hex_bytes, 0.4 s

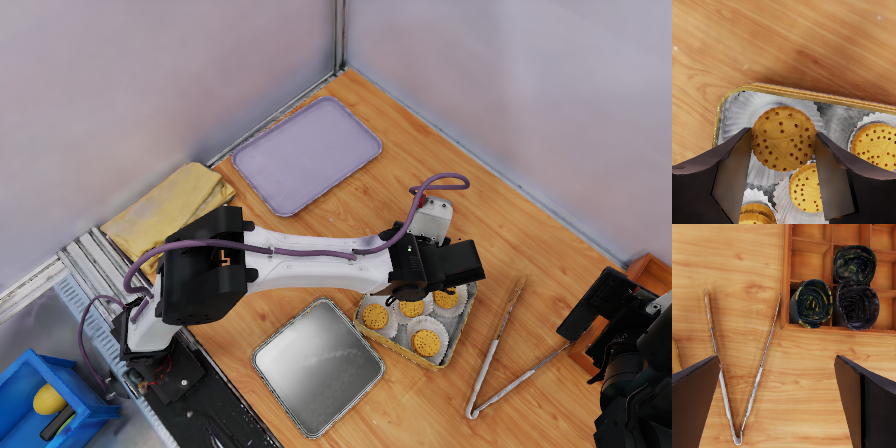R 361 490 82, 63 57 53, 73 -19 -66, 86. L 141 704 252, 22 76 61, 94 -1 -33, 47. Camera 764, 0 90 43, 100 0 0

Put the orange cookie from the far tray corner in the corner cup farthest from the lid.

8008008008008008000007EA7F180A8117F580E947
